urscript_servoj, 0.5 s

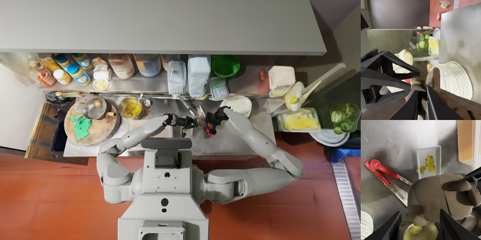R joints -22 -72 35 128 20 35 72, 399 -238 311, 5 32 -95, 16 93 32, 45. L joints 28 34 -59 -111 -44 -35 19, 381 -167 307, -12 -97 -21, 1 21 -98, 10. Camera 28 -48 1410, 33 0 -94, 0 -100 0
servoj([-0.3835, -1.2649, 0.6041, 2.2311, 0.3410, 0.6059, 1.2604]) # right
rq_move(128) # right
servoj([0.4927, 0.5864, -1.0381, -1.9379, -0.7719, -0.6022, 0.3403]) # left
rq_move(228) # left

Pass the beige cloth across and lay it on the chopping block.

servoj([-0.3855, -1.3156, 0.5786, 2.2380, 0.3087, 0.6110, 1.2556]) # right
rq_move(125) # right
servoj([0.4923, 0.5929, -1.0373, -1.9424, -0.7696, -0.6040, 0.3448]) # left
rq_move(255) # left
